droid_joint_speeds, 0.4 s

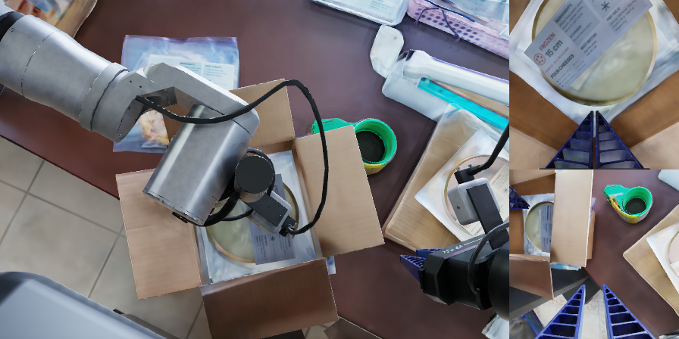R joints -47 -92 47 -108 -119 63 -111, 321 -251 232, 4 53 -85, 66 -65 -37, 25. L joints -85 36 -75 -108 77 89 94, 294 33 166, 1 3 -100, -99 12 -1, 5. Camera 192 -89 1004, 18 9 -98, 44 -90 0

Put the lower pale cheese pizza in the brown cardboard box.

[0.00, 0.00, 0.00, 0.00, 0.00, 0.00, 0.00, 0.76, 0.03, -0.01, -0.03, 0.02, -0.04, -0.03, 0.01, 1.00]
